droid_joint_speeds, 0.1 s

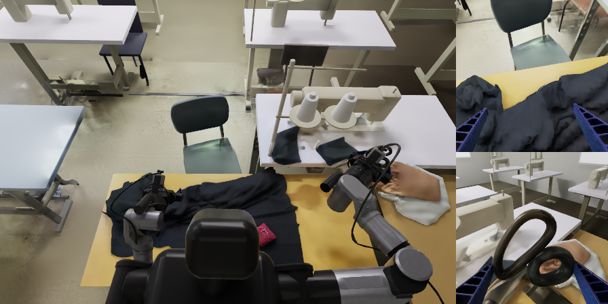R joints -13 -98 9 -114 -16 71 5, 469 -611 458, 67 -71 -20, -72 -69 3, 91. L joints -7 8 8 -136 14 84 93, 436 233 244, 79 -9 -61, -12 -99 0, 103. Camera -83 -34 1297, 56 0 -83, 1 -100 1

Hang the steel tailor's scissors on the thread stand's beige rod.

[-0.59, 0.18, 0.38, 0.25, 0.31, -0.04, -0.85, 0.52, 0.00, 0.00, 0.00, 0.00, 0.00, 0.00, 0.00, 0.00]
